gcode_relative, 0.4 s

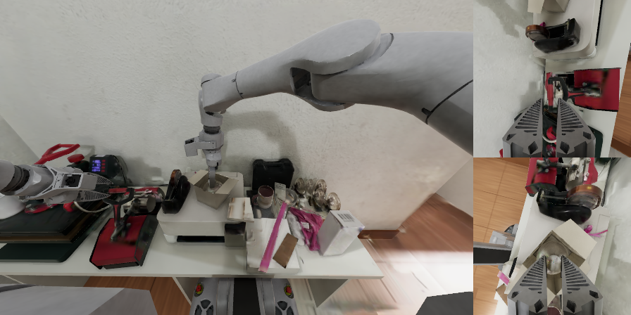R 354 146 274, 0 10 -99, 97 25 3, 37. L 267 527 313, 64 5 -77, -77 -5 -64, 36. Base. Camera -116 25 703, 84 2 -54, 1 -100 -1

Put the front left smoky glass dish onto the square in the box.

T1 G91 G1 X2.9 Y0.0 Z-8.8 A-0.1 B-0.4 C0.1 S32.4
T2 G91 G1 X0.0 Y0.0 Z0.0 A0.0 B0.0 C0.0 S37.3
